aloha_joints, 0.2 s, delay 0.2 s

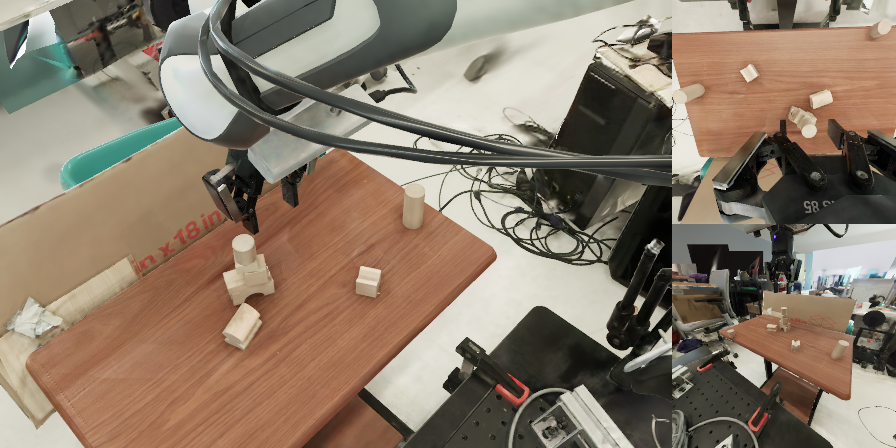R joints 3 12 0 -117 -1 127 3, 576 30 196, -3 0 -100, -2 100 0, 57. Camera 161 310 736, 49 -45 -75, -68 -73 0
[0.046, 0.206, 0.008, -2.037, -0.026, 2.225, 0.049, 0.65]

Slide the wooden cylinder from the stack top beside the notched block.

[0.056, 0.298, 0.010, -1.982, -0.025, 2.287, 0.080, 0.66]
